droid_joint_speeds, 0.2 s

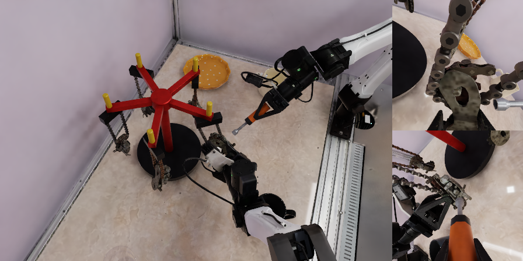R joints 39 74 53 -17 -9 56, 282 -134 190, 49 61 -62, 0 -72 -70, 24. L joints -50 115 57 43 2 -40, 345 -24 119, 58 -77 -26, -50 -60 63, 35. Camera 242 413 885, 23 -50 -83, -91 -41 0

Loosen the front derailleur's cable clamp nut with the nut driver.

[-0.11, 0.10, 0.06, 0.00, -0.18, -0.08, 1.00, 0.00, 0.00, -0.01, 0.01, 0.00, 0.00, 1.00]
